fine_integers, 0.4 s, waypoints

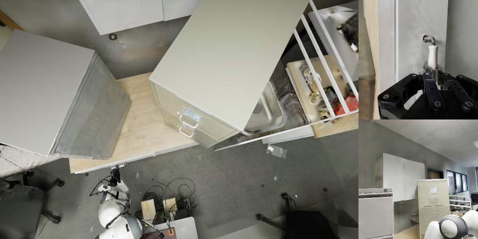R 628 195 -86, 84 -17 -51, -52 -2 -85, 12. Camera 576 -259 1385, 22 -6 -97, -19 -98 1
62767,19520,-8560,-15810,17049,-10733,1226

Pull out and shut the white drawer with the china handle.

66599,19625,-8588,-15631,16794,-10831,0
